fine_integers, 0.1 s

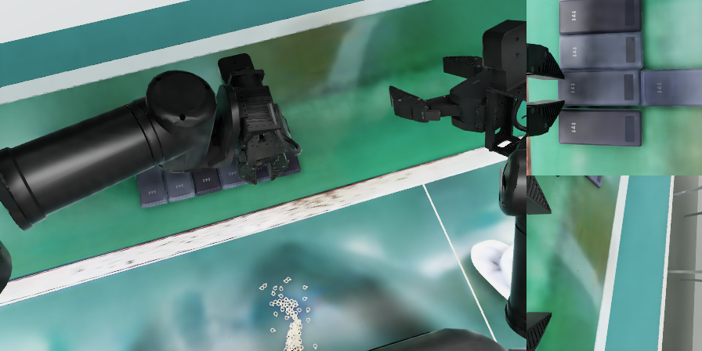R 479 -345 122, 77 21 -60, 25 -97 -2, 108. L 413 -63 35, -4 0 -100, -3 -100 0, 25. Camera 150 12 743, 34 -10 -93, -28 -96 0
47884,-34542,12158,-26835,-3258,-13357,10780,41317,-6257,3495,31384,-524,-607,2536

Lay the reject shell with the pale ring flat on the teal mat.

47884,-34542,12158,-26835,-3258,-13357,10780,44520,-6227,3504,31363,-380,255,5776
